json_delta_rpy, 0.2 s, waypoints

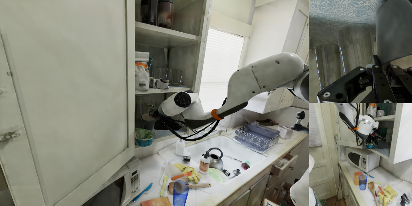R 715 -8 646, 75 -38 -55, 53 83 15, 9. Camera 225 563 943, 64 -72 -26, -74 -67 5

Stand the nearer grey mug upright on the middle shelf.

{"arm": {"position": {"x": -12.2, "y": -6.2, "z": 18.6}, "rotation": {"roll": 0.3, "pitch": 0.3, "yaw": -0.4}, "grip": 0.01}}
